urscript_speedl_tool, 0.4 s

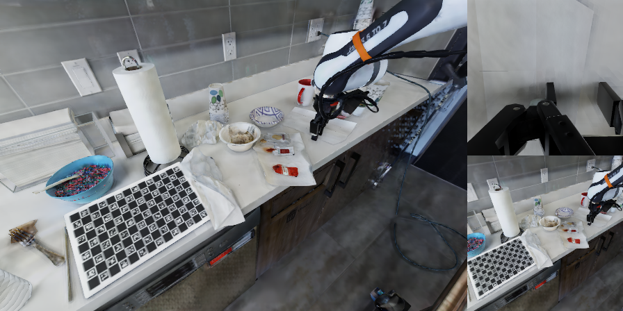R 303 439 617, 1 100 0, -68 1 -74, 42. Camera 450, -4 65 76, 100 5 0

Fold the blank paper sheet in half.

speedl(in_tool([0.004, 0.001, -0.004, -0.01, -0.01, 0.00]), a=5)
rq_move(167)
